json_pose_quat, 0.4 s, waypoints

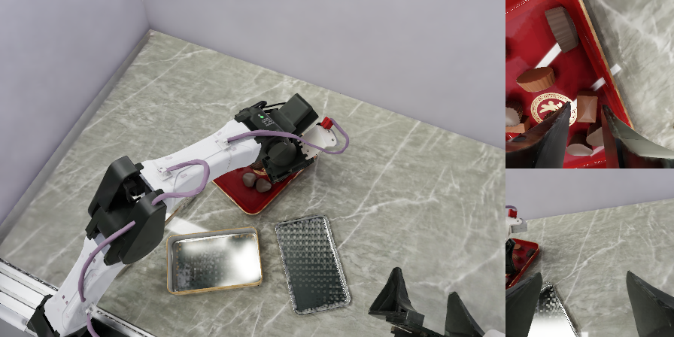R 308 -219 233, 100 5 0, 5 -98 -18, 89. L 478 72 33, 27 -25 -93, -71 -71 -1, 35. Camera 167 -7 773, 36 17 -92, 41 -91 -1
{"right": {"position": [0.308, -0.219, 0.233], "rotation": [0.080, -0.706, 0.047, -0.702], "gripper": 0.089}, "left": {"position": [0.478, 0.072, 0.033], "rotation": [0.067, 0.908, -0.376, 0.174], "gripper": 0.035}}

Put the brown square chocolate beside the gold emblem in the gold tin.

{"left": {"position": [0.473, 0.075, 0.005], "rotation": [0.064, 0.913, -0.376, 0.145], "gripper": 0.033}}
